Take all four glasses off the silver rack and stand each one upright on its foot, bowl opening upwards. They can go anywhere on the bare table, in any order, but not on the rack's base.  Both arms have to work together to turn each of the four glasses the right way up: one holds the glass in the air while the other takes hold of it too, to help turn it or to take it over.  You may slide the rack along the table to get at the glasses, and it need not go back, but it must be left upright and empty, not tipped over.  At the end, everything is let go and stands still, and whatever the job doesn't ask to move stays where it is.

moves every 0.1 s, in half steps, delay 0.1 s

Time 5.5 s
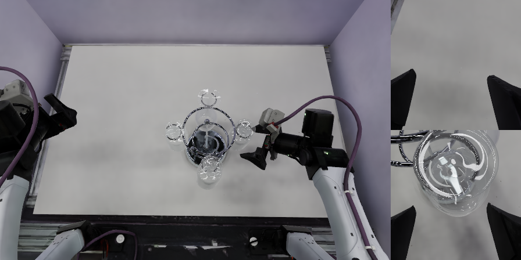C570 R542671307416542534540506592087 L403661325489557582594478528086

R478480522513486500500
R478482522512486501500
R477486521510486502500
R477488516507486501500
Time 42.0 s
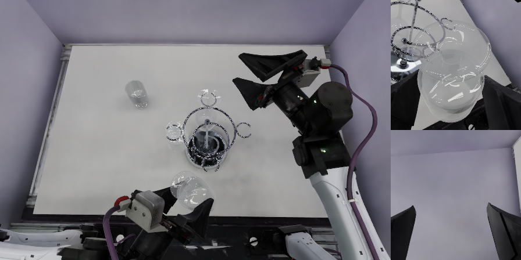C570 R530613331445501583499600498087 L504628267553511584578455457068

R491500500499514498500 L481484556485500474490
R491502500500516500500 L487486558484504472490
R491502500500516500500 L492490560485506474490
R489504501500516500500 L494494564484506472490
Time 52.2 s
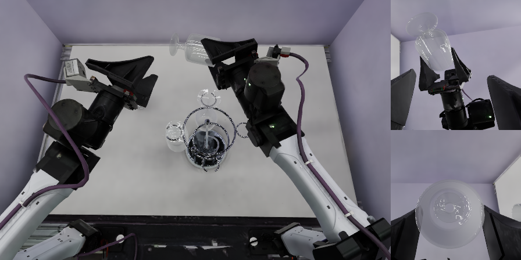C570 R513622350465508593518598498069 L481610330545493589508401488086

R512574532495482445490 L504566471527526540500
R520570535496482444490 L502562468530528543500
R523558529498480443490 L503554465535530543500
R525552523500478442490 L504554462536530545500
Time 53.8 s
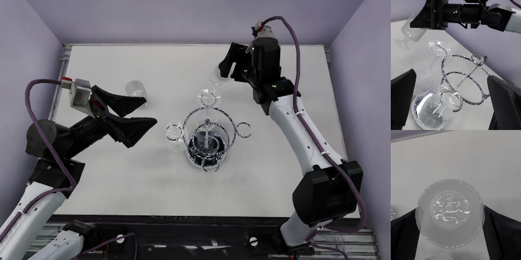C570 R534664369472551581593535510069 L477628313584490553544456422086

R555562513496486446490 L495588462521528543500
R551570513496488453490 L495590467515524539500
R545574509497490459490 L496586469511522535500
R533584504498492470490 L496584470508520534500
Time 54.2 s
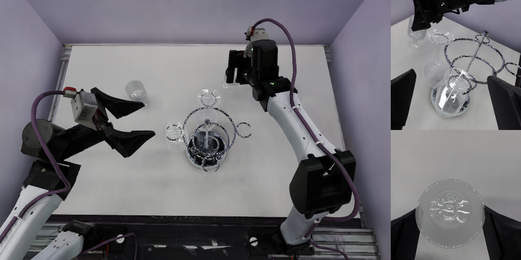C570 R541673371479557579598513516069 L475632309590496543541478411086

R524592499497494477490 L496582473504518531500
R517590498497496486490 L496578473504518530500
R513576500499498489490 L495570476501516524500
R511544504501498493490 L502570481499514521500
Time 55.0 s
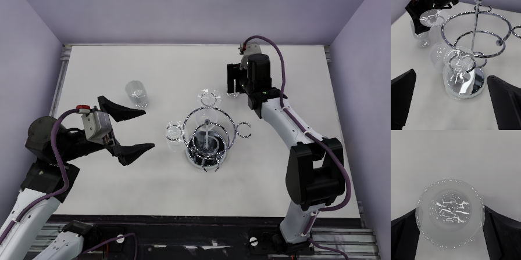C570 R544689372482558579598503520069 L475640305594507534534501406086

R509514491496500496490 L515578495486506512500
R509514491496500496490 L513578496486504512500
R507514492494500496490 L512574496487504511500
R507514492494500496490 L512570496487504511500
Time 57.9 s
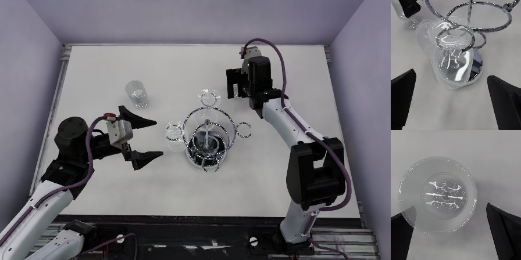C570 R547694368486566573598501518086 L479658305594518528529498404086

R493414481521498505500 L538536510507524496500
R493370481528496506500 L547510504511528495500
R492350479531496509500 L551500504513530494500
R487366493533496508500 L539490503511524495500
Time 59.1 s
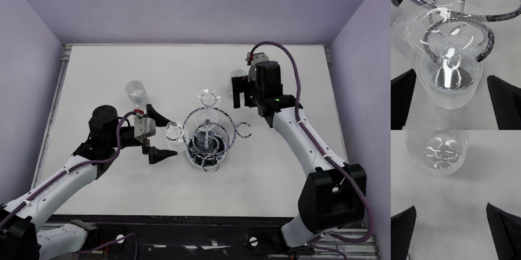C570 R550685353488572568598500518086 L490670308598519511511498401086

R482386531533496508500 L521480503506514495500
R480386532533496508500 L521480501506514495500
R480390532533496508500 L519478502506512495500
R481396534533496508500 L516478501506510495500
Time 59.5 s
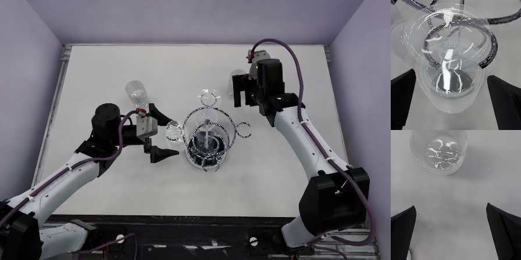C570 R550682353488572568598500518086 L491670309598519508509498400086

R480400537534496510500 L513478500504510496500
R480404537534496510500 L513478500504510496500
R480404537536496509500 L513478500504510496500
R480404537536496509500 L511484499503508496500
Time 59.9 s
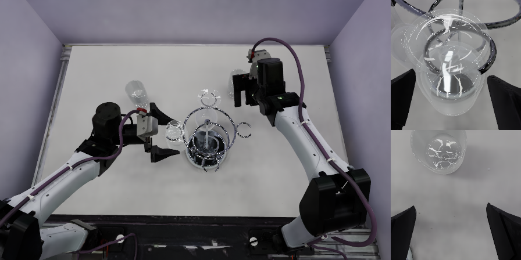C570 R550681353488572568598500518086 L492669309598518507507499400086

R480408537533496508500 L505494497
R482424536529496508500
R486454530521498505500
R491488518511498504500
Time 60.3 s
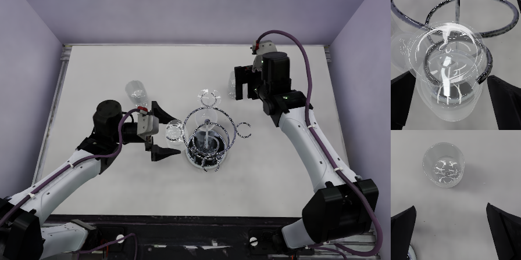C570 R550671356486564576598500518086 L493667309599517504504500400086

R495506507
R495512503
R496516497
R497520495
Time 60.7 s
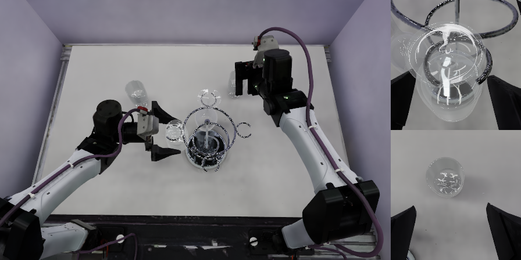C570 R549666359485558580598500518086 L493667309599517503503500400086

R497522495494498501500
R499522494493498499500
R499520494493500499500
R500516496
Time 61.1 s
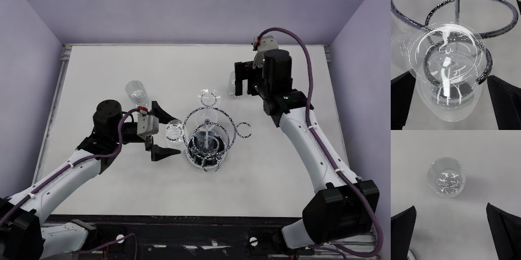C570 R549667358485558580598501518086 L493667309599517503503500400086

R500516496
R500516496
R500516496
R501514497
R501510497
R499504498
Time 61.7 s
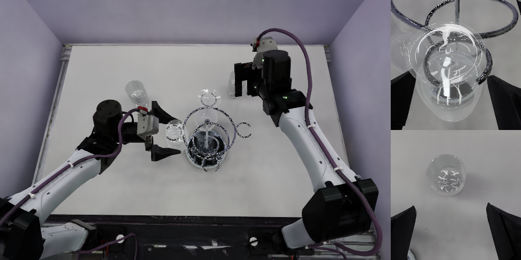C570 R549669358485560578598501518086 L493667309599517503503500400086

hold
R498496501
R501496502
R501494502
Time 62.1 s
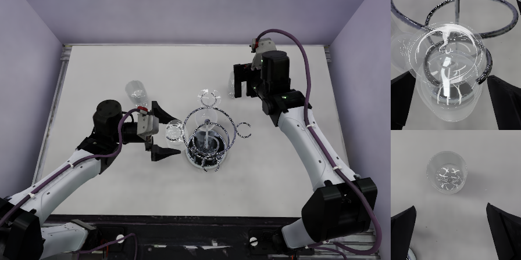C570 R549669358485561578598501519086 L493667309599517503503500400086

R501496502
R501496502 L500500500500498500464
R501496502 L500500500500498500464
R501496502 L500500500500498500474
R501496502 L500500500500498500483
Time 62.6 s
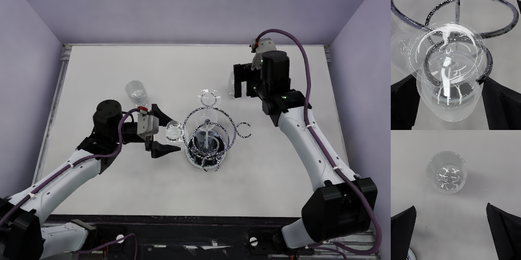C570 R549669358485561578598501519086 L493667309599517503504500400068

R501496502 L500500500500500500483
R501496502 L500500500500500500483
R501496502
R501496502
R501496502 L500490500
R501496502 L500480500
R501496502 L492478497
R501496502 L487478496
R501496502 L483478493
R501496502 L479478490
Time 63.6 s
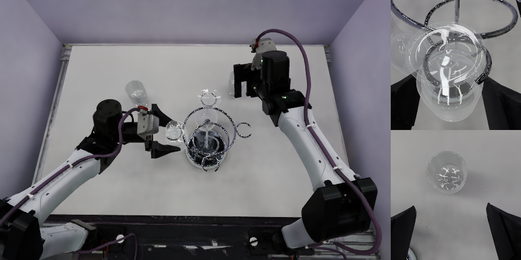C570 R549669358485561578598501519086 L493667308598518503504498400068

L476476492
R501496502 L475478490505502497490
R501496502 L479482490505502497490
L487486487505504497490
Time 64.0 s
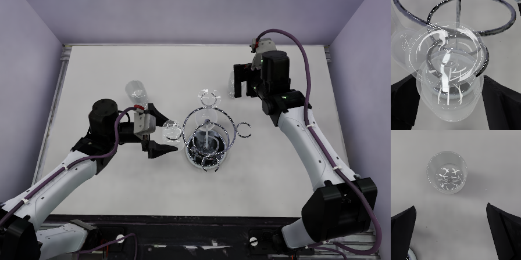C570 R549669358485561578598501519086 L491666309598518505506498400068

L491488487505506497490
R501496502 L491492487504506498490
L491492487504506498490
L491492487503506496490
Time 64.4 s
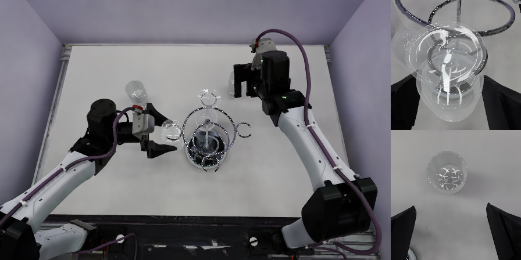C570 R549669358485561578598501519086 L490665309598518506506499400068

L494490487503506496490
L496494488503506496490
L498498492
L500500496
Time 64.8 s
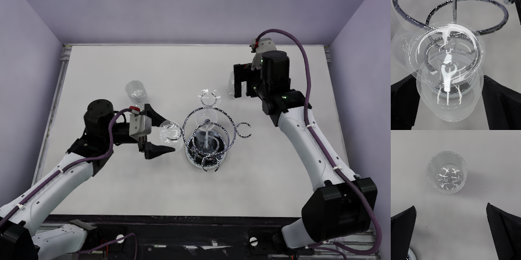C570 R549669358485561578598501519086 L489664307598517504504500400068

hold
hold
L502498504
L502498504
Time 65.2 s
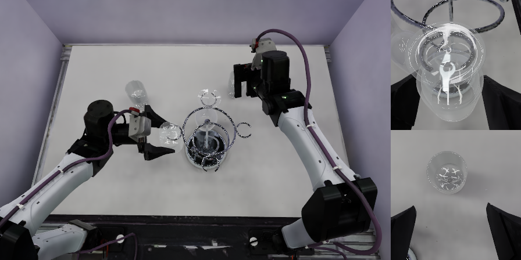C570 R549669358485561578598501519086 L489664307599517503503499400068

hold
hold
hold
hold
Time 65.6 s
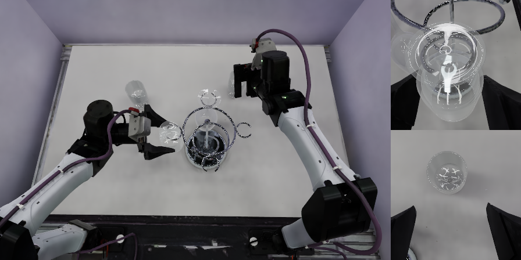C570 R549669358485561578598501519086 L489664307599516503503501400068

hold
R494486496503502510500 L487502502
R486474494502504521500 L475502504
R480464492503506532500 L462504504498492501490
R476452487504508538500 L453504499496488502490
R472440485505508542500 L442504496496474502490
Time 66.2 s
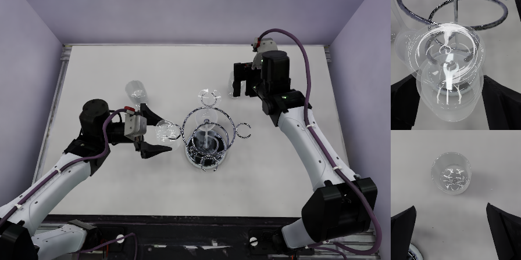C570 R547669357482560578598508516086 L486664308599516506505501400068

R473434482506508544500 L437502496496464502490
R475436481505508547500 L434496506489458496490
R475442481504508547500 L433486522484454490490
R474448479501508547500 L438470542474458479490
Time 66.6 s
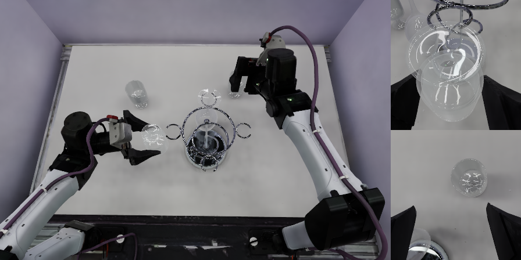C570 R543661356475554580596526512086 L476663306597515519519501402068

R470454477500508545500 L446464549466462472490
R470458475500508545500 L461452551461468466490
R470460472500508545500 L471448550459470462490
R470464470498508546500 L481448552455472460490
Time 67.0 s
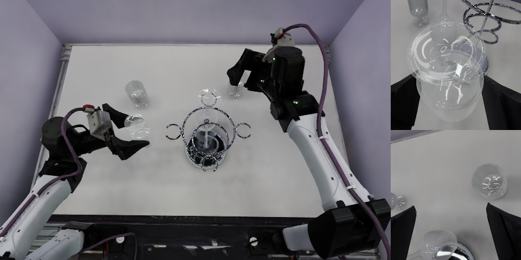C570 R540653355469546583589545508086 L468658312594507534535486407068

R468466471497506544500 L485444555454470458490
R468464471497506544500 L491438558456470457490
R465464470497506544500 L493430562458468456490
R462464468497506544500 L498422568461466457490
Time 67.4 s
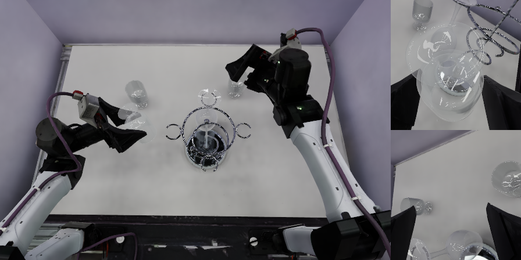C570 R537646353466539586579561504086 L467653316590500543539461417068

R459464467498504546500 L502416571462464456490
R459464467498506546500 L509416572464464455490
R460464469498506546500 L517418570462464454490
R459462467499506543500 L523422569462464454490
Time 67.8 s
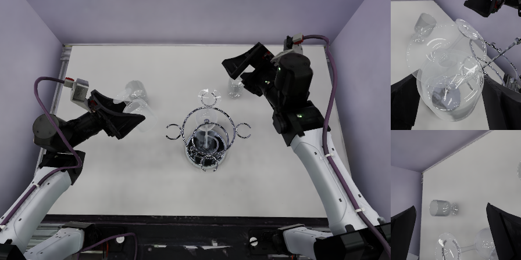C570 R532639350462531587565576501086 L467644322584494555541440431068

R460462469499506543500 L524422571460462455490
R462462468499508543500 L527426572457462454490
R465462470499512543500 L528430573455460455490
R465462470496512542500 L530434574455460455490
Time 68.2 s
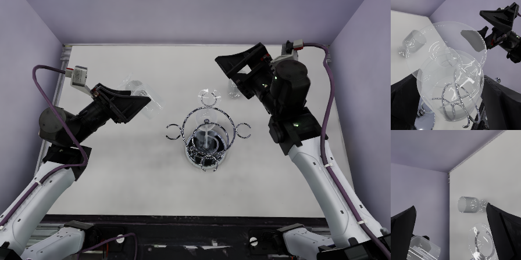C570 R525632346458522588548588501086 L473634328575489565535423447068

R466462468498514541500 L532436573455460455490
R466462468498514541500 L534436572455458455490
R467464465496514542500 L536436572455458455490
R464462464496514542500 L538434571456458457490
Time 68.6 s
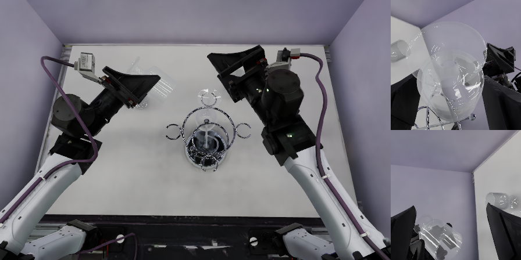C570 R518624341458513590530595501086 L481626335564491576526409468068

R464462464496516542500 L538434568456458457490
R460462460496516542500 L542436566456458457490
R456462457496518542500 L545440563456458457490
R475478472496516529500 L525460550468466467490
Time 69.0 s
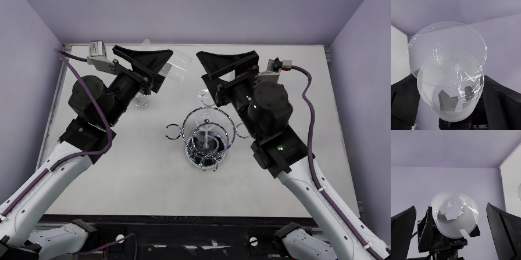C570 R509616335459504591511599500086 L490616343552496585512401488068

R496494488496514518500 L504480536478474478490
R515508504496512509500 L486496525487480488490
R519512506497510504500 L487490518494484492490
R515514504498508501500 L490482516498488492490
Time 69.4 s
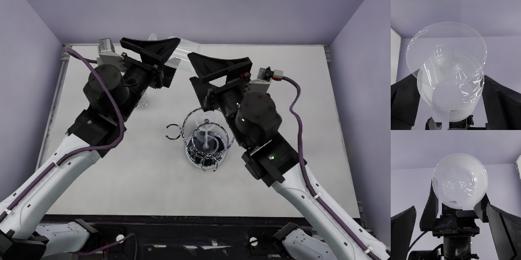C570 R504612332461501592500600499086 L494615346545503589504400501068

R513514503497506499500 L492476515501488493490
R512516501 L493476513503490492490
R507514501 L495480507504494496490
R502510499 L499490503
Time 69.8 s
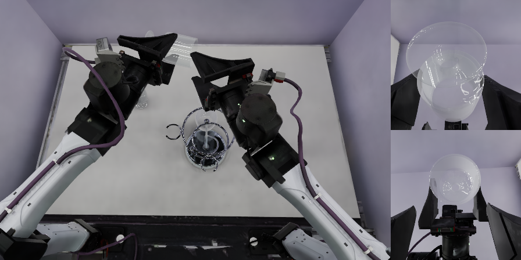C570 R506613332464501593500600499086 L492613348540503591502400502068

R500508500 L502494499
R497504499 L504494498
R497504499 L505492497
L505492497
L504494498
L504494498
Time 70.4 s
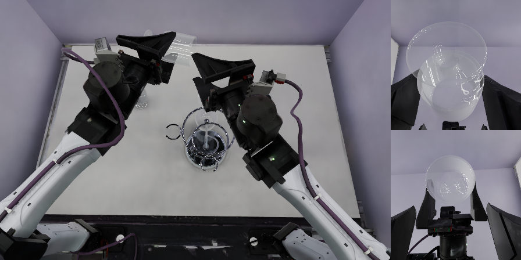C570 R506613332464501593500600499086 L492613349539502592501400502068

L504496498
L504498498
hold
hold
